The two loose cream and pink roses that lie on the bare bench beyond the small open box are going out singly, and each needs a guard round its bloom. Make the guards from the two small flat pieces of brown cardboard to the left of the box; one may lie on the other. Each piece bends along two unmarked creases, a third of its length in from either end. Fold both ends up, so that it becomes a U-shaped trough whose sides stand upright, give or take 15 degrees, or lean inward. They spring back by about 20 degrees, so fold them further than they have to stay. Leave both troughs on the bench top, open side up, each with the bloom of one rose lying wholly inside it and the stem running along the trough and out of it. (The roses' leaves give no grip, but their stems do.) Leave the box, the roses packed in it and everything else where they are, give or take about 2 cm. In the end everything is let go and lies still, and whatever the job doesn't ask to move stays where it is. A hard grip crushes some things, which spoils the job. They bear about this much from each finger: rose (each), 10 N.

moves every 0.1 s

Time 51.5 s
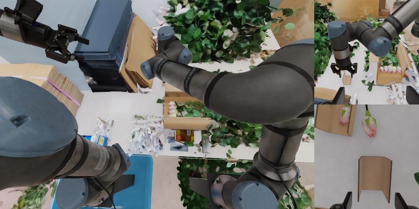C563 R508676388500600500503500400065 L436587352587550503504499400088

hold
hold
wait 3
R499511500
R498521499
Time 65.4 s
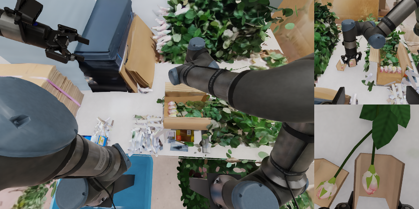C563 R544688385500600500537501407054 L437587352587550503504499400088

R501510500
R501505500
R500503500
hold
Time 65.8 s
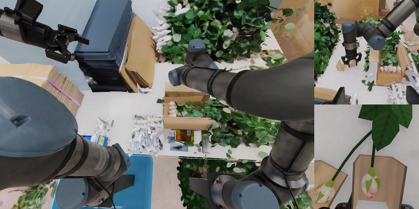C563 R545690385500600501537500407054 L437587352587550503504499400088

hold
hold
hold
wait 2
R500499500500500501485
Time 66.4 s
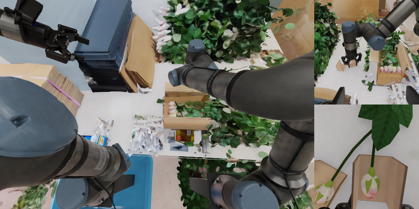C563 R545690385500600500537500407054 L437587352587550503504499400088

R500499500500500501485
R500499500500500501485
hold
R501500499500500500490
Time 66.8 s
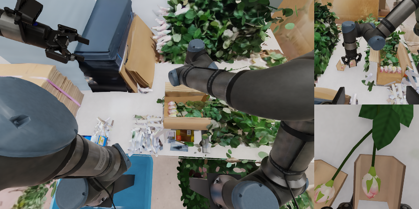C563 R544690385500600500537500407049 L437587352587550503504499400088

R501500499500500500490
R501500500500500500490
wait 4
R501499500
R500499500
R500491500500501498490
R500483500501502497490
R497474500501503496490
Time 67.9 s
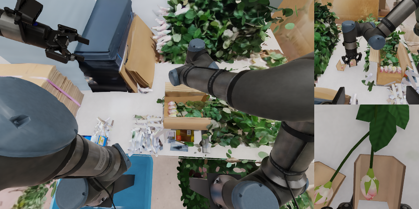C563 R545689385501600500536500407049 L436587352587550503504499400088

R492467501502503496490
R489464500502504496490
R486463499502504497490
R487469499501503498490
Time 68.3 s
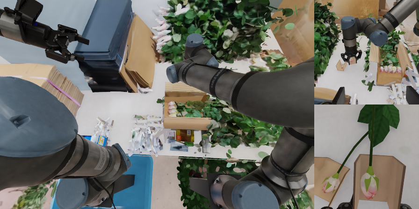C563 R544682385504600501534500406049 L436587352587550503504499400088

R489476499
R492485500
R495492500
R496496501
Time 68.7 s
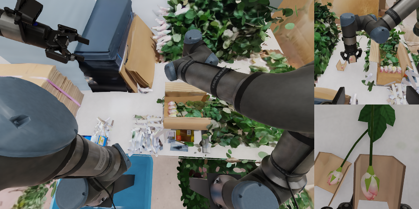C563 R542677384505600501532499405048 L436587352587550503504499400088

R497498501
R497499501
R498499501501500500492
R498499501501500500492
R498499501501500500492
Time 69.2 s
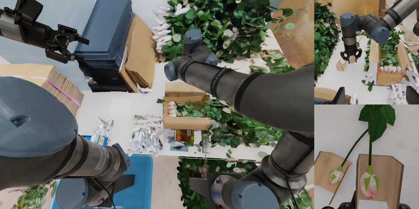C563 R542677384505600501532500405047 L437587352587550503504499400088

R498499501
hold
hold
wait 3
R498498504500508500490
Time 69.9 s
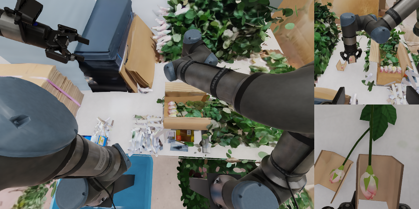C563 R541677385505600502532500405047 L437587352587550503504499400088

R495497509500516500490
R491494516500527500490
R487493521500536500490
R484493524499539500490
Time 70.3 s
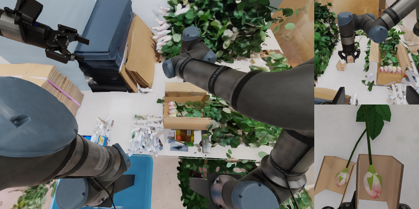C563 R539675388505600501513501401047 L437587352587550503504499400088

R482493526499540501490
R475494530499529500490
R468496533500517500490
R461497536500504500490
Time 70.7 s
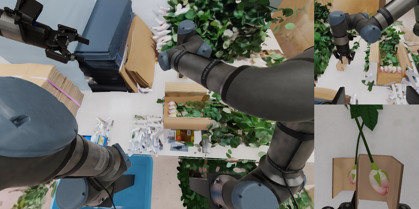C563 R534673395505600500488500401047 L437587352587550503504499400088

R456499539500494500490
R454500540500489500490
R454501540499487500490
R456503538499487501490
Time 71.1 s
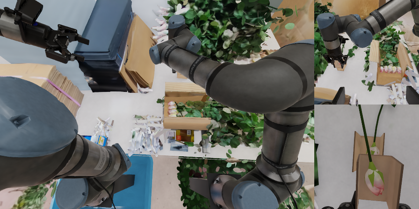C563 R523672404505600500494501400047 L437587352587550503504499400088

R458505536499488501490
R464511530500490502490
R470517525500492503490
R480522516500495503490
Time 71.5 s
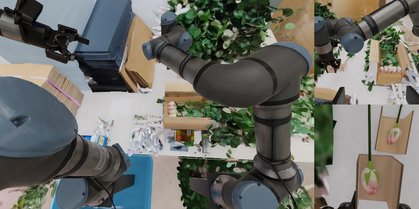C563 R515673412504600501502500400047 L437587352587550503504499400088

R489525509500497503490
R494519504
R498513502
R500508500
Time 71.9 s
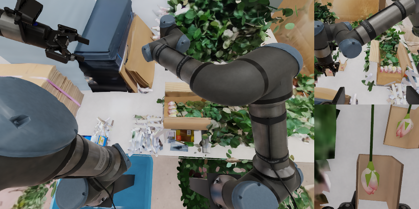C563 R512678414501600501505501400047 L437587352587550503504499400088

R501506500
R501504500
R501504500
R501503500
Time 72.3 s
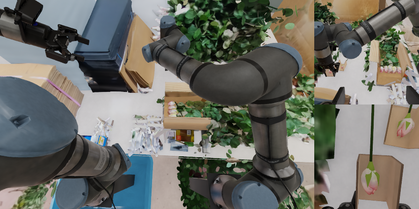C563 R512679414501600501505501400047 L437587352587550503504499400088

R501502500
hold
hold
hold
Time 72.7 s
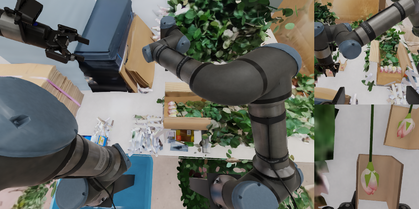C563 R512679414501600501505500400047 L437587352587550503504499400088

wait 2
R500507499
R500514498500501500490
R500524497500501501490
R500533496499502501490
R500532497
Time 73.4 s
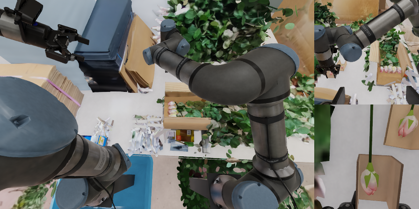C563 R512684413501600500504500400047 L437587352587550503504499400088

R500528498
R501520499
R501513499
R501508499
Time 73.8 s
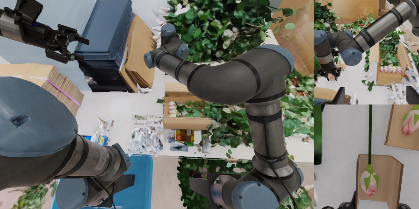C563 R513689413500600500503500400047 L437587352587550503504499400088

R500504499
R500502500
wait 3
R500501500
R500502500
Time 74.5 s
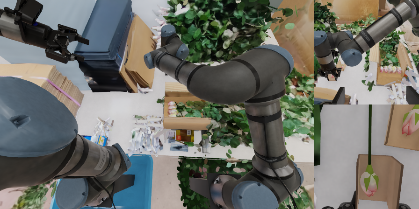C563 R513690413500600500503500400047 L437587352587550503504499400088

R500501499500500500514
R500501499500500500511
R500495499500500500511
R499488498500500500511
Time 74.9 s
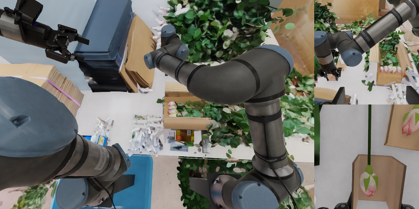C563 R513690413500600500503500400057 L437587352587550503504499400088

R497468498
R495449498
R495431496501501501500
R496421492501502501500
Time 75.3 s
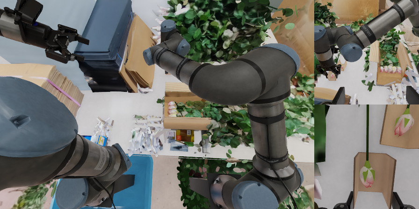C563 R512681412500600499502499400058 L437587352587550503504499400088

R501416487501504501500
R504413482501505500500
R505427484501504500500
R504441486501504500500
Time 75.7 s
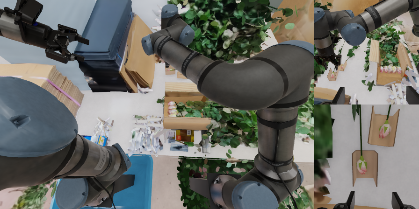C563 R513663409500600500499500400058 L437587352587550503504499400088

R502462492
R501479496
R500488498
R499493500
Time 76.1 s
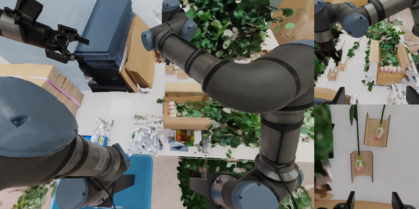C563 R514657407500600500497500400058 L437587352587550503504499400088

R499495500
R499495500
R499496500
R499496500
R499496500
R499496500
R500497500
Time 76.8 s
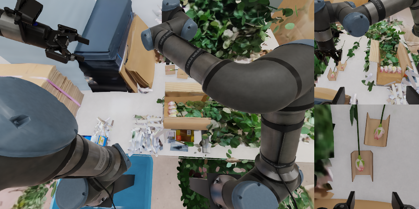C563 R513656407500600500497500400058 L437587352587550503504499400088

hold
hold
hold
hold
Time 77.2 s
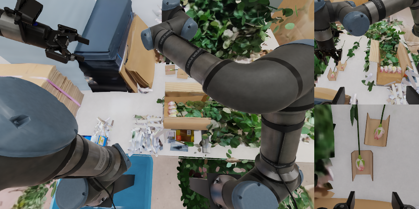C563 R513655407500600501497501400058 L437587352587550503504499400088

hold
hold
hold
hold
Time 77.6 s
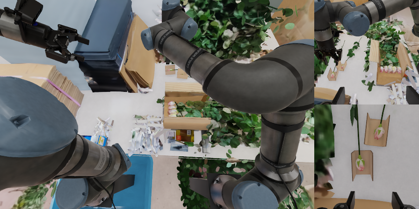C563 R513655407500600501497501400058 L437587352587550503504499400088

hold
hold
hold
hold
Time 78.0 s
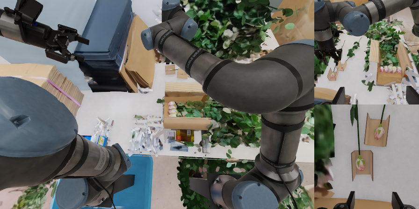C563 R513655407500600501497501400058 L437587352587550503504499400088

hold
hold
hold
hold
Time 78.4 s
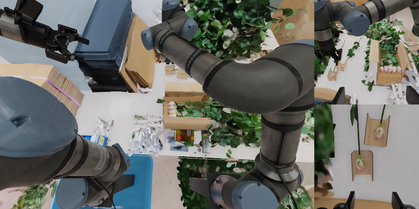C563 R513655407500600501497501400058 L437587352587550503504499400088

done
